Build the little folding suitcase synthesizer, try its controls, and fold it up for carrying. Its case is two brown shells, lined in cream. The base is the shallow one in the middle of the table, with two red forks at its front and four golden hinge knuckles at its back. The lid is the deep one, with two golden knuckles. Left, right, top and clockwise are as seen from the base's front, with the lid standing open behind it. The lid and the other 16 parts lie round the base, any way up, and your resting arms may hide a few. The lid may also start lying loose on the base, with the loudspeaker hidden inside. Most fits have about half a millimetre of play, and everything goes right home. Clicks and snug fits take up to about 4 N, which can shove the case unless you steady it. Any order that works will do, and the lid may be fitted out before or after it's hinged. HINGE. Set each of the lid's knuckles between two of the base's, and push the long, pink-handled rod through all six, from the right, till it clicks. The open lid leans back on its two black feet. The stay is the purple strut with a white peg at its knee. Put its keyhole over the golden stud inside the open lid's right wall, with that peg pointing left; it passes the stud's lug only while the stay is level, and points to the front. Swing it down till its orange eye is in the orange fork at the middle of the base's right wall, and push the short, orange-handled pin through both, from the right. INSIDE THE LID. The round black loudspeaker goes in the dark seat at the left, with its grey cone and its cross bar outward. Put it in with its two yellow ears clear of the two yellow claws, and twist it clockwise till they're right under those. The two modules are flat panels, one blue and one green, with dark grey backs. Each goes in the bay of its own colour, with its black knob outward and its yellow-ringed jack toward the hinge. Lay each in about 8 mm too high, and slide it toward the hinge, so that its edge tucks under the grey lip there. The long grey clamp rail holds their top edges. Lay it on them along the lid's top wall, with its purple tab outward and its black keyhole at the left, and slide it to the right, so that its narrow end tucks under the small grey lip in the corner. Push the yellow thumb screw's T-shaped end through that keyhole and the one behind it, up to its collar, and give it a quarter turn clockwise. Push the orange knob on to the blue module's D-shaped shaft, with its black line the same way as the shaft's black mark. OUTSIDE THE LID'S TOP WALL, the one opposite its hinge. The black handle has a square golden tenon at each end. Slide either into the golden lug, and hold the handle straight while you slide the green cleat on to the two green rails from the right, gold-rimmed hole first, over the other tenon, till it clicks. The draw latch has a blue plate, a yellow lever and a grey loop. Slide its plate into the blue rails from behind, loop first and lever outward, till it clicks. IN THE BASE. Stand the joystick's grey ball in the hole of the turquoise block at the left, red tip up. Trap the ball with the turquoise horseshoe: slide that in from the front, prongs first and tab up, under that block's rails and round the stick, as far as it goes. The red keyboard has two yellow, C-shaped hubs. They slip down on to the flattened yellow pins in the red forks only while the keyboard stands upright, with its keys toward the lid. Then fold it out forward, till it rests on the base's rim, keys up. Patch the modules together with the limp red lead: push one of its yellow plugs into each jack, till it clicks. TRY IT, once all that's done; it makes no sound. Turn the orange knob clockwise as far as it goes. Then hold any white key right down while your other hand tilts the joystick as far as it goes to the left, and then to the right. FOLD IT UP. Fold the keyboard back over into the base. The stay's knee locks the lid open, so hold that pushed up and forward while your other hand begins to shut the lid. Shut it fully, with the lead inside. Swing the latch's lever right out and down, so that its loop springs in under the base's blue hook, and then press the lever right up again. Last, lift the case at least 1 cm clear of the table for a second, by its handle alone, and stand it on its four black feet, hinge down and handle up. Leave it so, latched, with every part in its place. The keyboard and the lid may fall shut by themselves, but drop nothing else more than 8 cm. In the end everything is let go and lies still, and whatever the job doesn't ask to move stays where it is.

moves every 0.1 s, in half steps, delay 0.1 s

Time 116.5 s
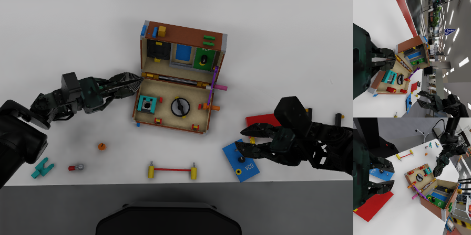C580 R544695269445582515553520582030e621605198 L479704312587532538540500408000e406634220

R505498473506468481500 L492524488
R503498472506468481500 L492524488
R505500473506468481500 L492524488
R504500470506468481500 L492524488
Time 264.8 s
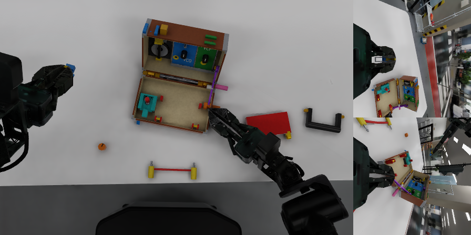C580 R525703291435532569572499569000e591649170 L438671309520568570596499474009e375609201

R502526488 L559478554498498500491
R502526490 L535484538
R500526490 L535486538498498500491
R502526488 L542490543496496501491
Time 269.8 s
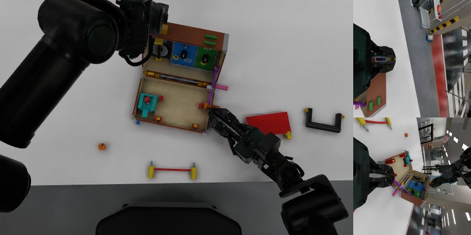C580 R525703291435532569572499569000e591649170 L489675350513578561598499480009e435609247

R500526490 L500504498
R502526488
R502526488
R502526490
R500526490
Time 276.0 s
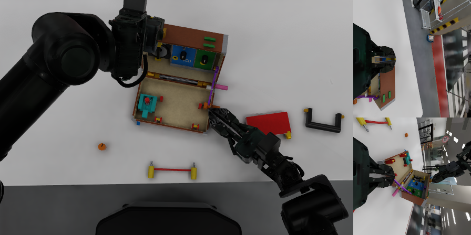C580 R525703291435532569572499569000e591649170 L487671340513578561598499481009e423613243

R502526488
R502526490
R502526490
R502526488
R502526488
R502526490
R502526490
R502526488
R502526488
R502526490 L500500500500500500514
R502526490 L500500500500500500505
R502526488
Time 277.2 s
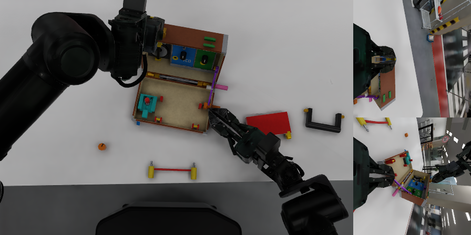C580 R525703292435532569572499569000e591649170 L487671339513578561598499480013e423613243

R502526488
R500526488
R500526488
R502496492496500499500 L496474481
R503466496500500500500 L492448460
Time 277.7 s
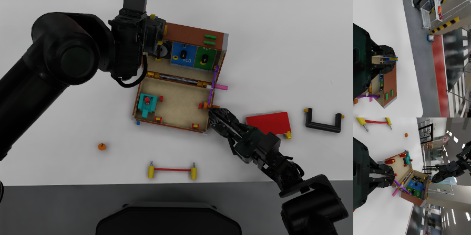C580 R525703291435532569573499569000e592649169 L487670338513578561598499480014e421613242

R518446489501498496500 L477456451498502489500
R530438483499496494500 L463480448496506479500
R534446480497496493500 L449496449496504479500
R537470487494494489514 L451498448498502481500
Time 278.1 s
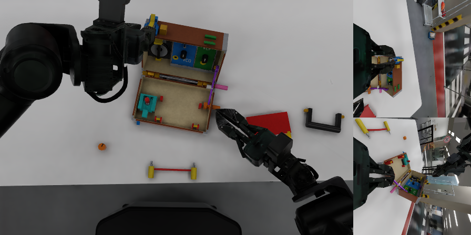C580 R530694289435535568572498570000e598644167 L481664329521578559597490478014e409615237

R542492492491490484508 L454500446498500479500
R545498497489490482507 L449504447498500481500
R528496502494494487500 L466504467500500490500
R528496502496494487506 L466502467502498492500
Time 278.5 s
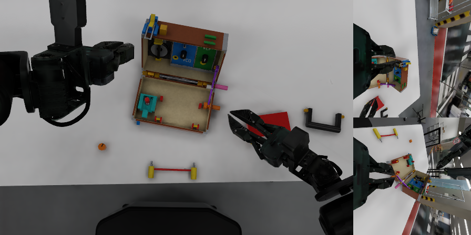C580 R539692287436547561567495574007e607637169 L471664318531575558595477478014e393617223

R538504495491490484506 L462500454502498488500
R547502499489490482500 L445506446502496490500e442500423
R530496504496494489500 L469506463e467504451
R528498502496494489507 L469504463502498498500
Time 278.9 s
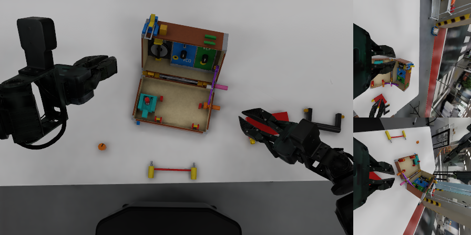C580 R546693286438556555562493578012e611632172 L464664311535572560594472479014e384616213

R538504495491492484507 L460498455506498499500
R549502499490490480505 L445504446506496501500
R527500499494492489500 L469506463
R528502502494494489500 L469506463503500505500
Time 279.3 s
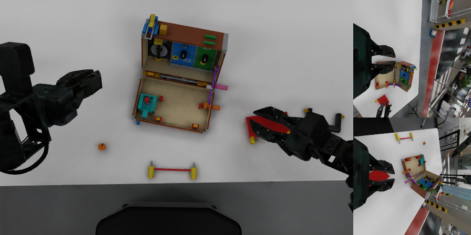C580 R553694285441565548557492582018e615627176 L456664302534570563594472480014e376612202

R540508496489492484500 L460502455505500507500
R551502500490492480500 L448504445504500509500
R532502502494494489500 L469504463503500505500
R531504500494494489507 L469506463502500509500
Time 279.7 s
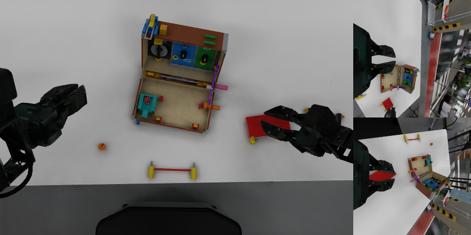C580 R561694285446574540551491585019e618622180 L447664294531569566595477479014e369600192

R542508496491492484507 L460504453505502515500
R549504499490492480505 L448504443504504519500
R531502500494494489500 L471506460500504510500
R531500500494494489507 L469508461502504513500
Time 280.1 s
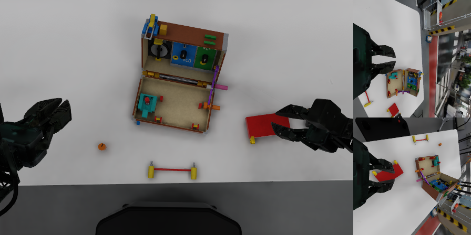C580 R568695284452581533546491588024e619619184 L440664286526569568596486477014e367589186

R544508494489492484507 L458504453504508519500
R551504500490490480506 L448508441502508523500
R559506499489488475505 L470506464499504514500
R570506497485488473500 L493506484
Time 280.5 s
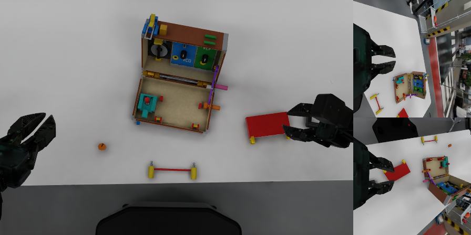C580 R577696283461589524538493592031e620617188 L432664278520570569596499473014e366576181

R574506496483488472500 L501502496
R574506498483486472500
R565506499485486475500
R553506500488490479500
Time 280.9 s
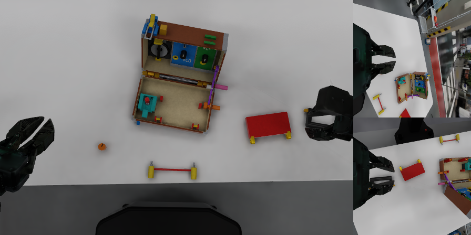C580 R593698281480598508527498596033e619614195 L432664277520571568596500473014e366574181

R541506498491492484500
R522504500496496491500
R518502500495496493500
R521502498494494491500
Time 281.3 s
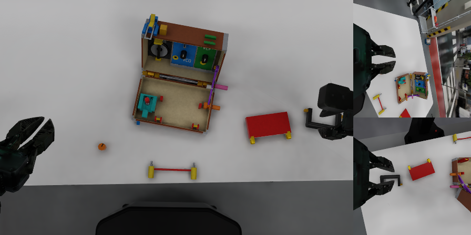C580 R600698281489599502522500598033e618614198 L432664277520571568596500473014e366574181

R520502500496496491500
R514504501495498493500
R513504498495498495500
R512502500497496495500
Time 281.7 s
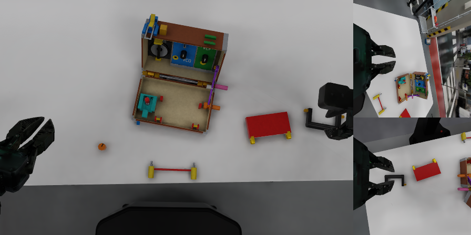C580 R604699281494600499520502598033e618614199 L432664277520571568596500473014e366574181

R514502501497496493500
R515502499497498493500
R506502499
hold
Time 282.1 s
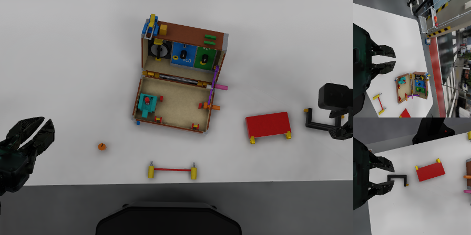C580 R606699280498600497518503598033e617614200 L432664277520571568596500473014e366574181

hold
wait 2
R498518500
R498532498
R499536496
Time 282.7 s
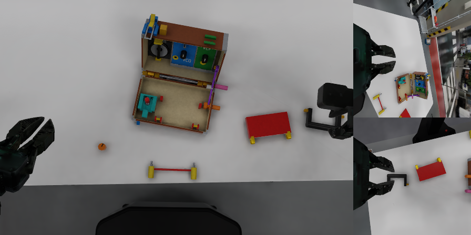C580 R606701281498600497518503598033e617614201 L432664277520571568596500473014e366574181

R501530496
R500524498
R500520498
R498518498
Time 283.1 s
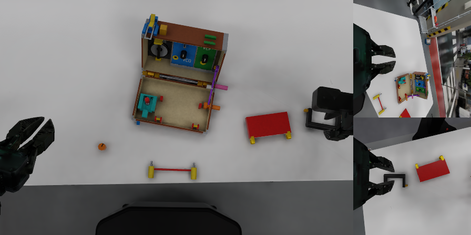C580 R606707280498600497518503598033e616617201 L432664277520571568596500473014e366574181

R500516498
R500516498
R500516498
R498512498
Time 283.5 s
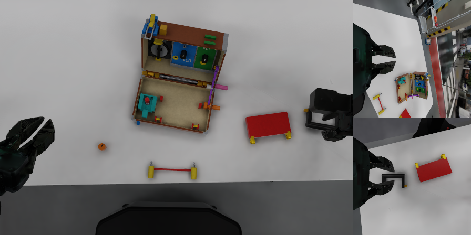C580 R606709280498600497518503598033e615617201 L432664277520571568596500473014e366574181

R498506498500498500467
R500502498500498500467
R502502498500500500476
R502502498500500500484
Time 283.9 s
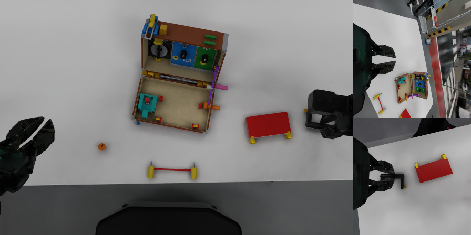C580 R606710280498600497517503598017e615618201 L432664277520571568596500473014e366574181

R502502498500500500484
R502502498500500500484
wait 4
R500472500 L524498494502510488500
R500442500 L545496489502518478500
R497450505 L527502489501512486500
R476454506501498506490 L520500494502510488508
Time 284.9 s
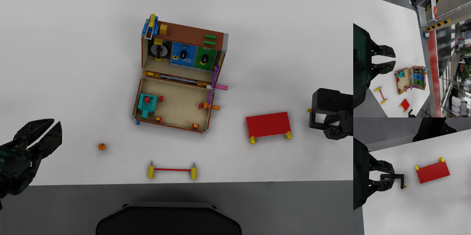C580 R606704280498600496518504598018e616616201 L438664275531567567593491465014e367573180

R456448497495498513490 L530498492502514482508
R458444504496498511490 L528500491501512484506
R451460502495498515490 L526500493501512486507
R433474497494498521490 L533498490501514484505
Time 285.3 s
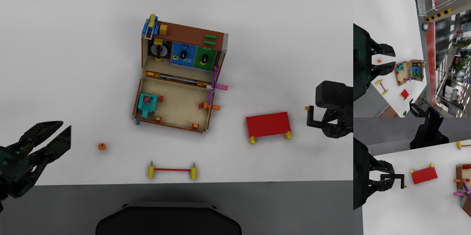C580 R598695278489599492516510598018e617614202 L445663273547562563587480455022e366573180

R425476495493496523490 L532498492503514482500
R423476497492496521490 L533500490503514482506
R425476497492498521490 L532502492502514482505
R423476497491498523490 L532500492502514482500
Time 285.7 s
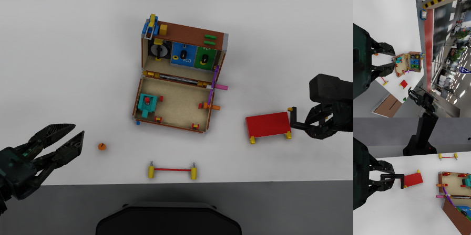C580 R583691277474595485512519597018e615615204 L453662271561553558578471445028e366577180

R427476496491498523490 L532498492502514482505
R427478496491498523490e490498518 L533498490502514482505
R429478496492498521490e492496519 L534498492503514482500
R431478497492498519490 L534500492501514484500
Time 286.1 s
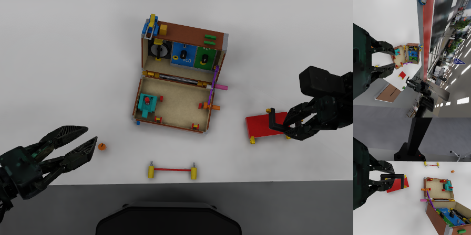C580 R568687275459589478508527596018e612617207 L460661269574543552567462436033e366582182

R428478494491498523490 L534500492502514482500
R428478494491498523490 L532498492503514482500
R430478494492498521490 L532498492502514482500
R426478492491496523490e486502520 L534498492502514482500
